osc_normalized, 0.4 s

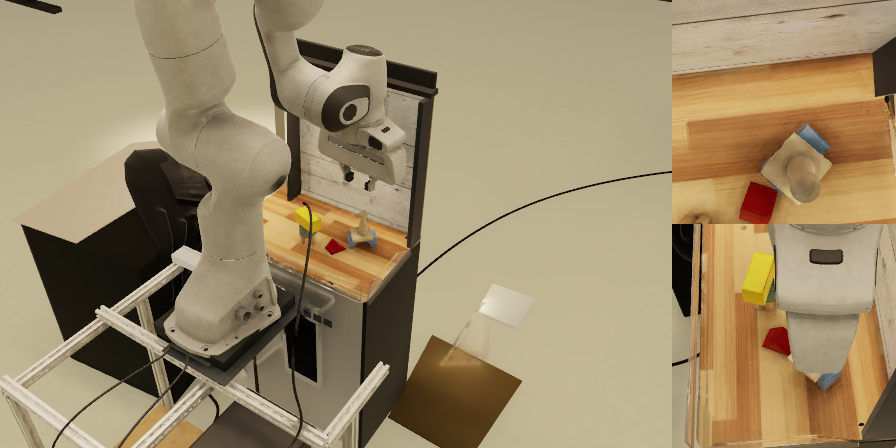R 313 -69 172, 1 2 -100, -11 -99 -2, 42. Camera -634 -641 874, 67 45 -59, 55 -83 0

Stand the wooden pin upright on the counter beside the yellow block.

[0.000, -0.001, 0.004, 0.000, 0.000, 0.000, -0.06]
